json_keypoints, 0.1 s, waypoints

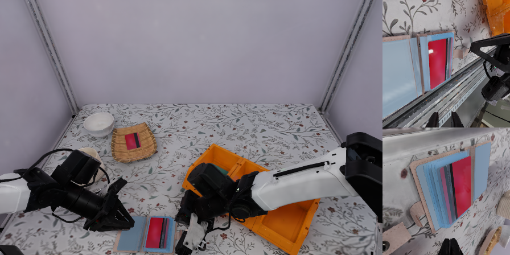R 175 50 50, 13 68 -73, 13 71 69, 0. L 138 176 87, -6 -74 -67, 2 -67 74, 12. Camera -165 -3 668, 76 3 -65, 3 -100 -2
{"right": {"points": [159.9, -31.0, 137.5, 174.0, 43.0, 43.6, 176.6, 57.2, 57.3]}, "left": {"points": [145.2, 264.7, 167.2, 138.1, 165.0, 98.8, 137.3, 186.4, 75.2]}}

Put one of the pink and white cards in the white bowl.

{"right": {"points": [159.6, -30.5, 137.7, 173.7, 43.4, 43.7, 176.4, 57.7, 57.4]}, "left": {"points": [146.2, 263.8, 148.1, 142.1, 162.8, 81.6, 142.4, 183.4, 57.7]}}
